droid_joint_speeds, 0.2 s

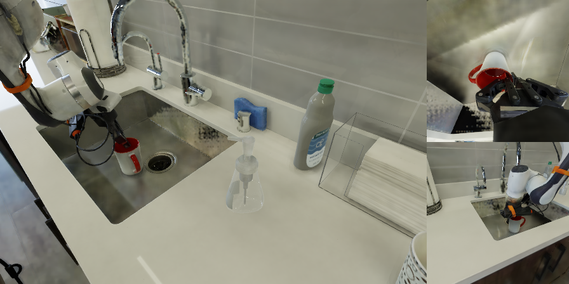R joints 15 35 10 -119 -50 157 94, 549 250 -87, 24 -13 -96, 42 91 -1, 8. Camera 221 -470 463, 58 53 -61, 65 -76 -4

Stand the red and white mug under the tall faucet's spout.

[0.00, 0.00, 0.00, -0.01, 0.00, 0.01, 0.00, 1.00]
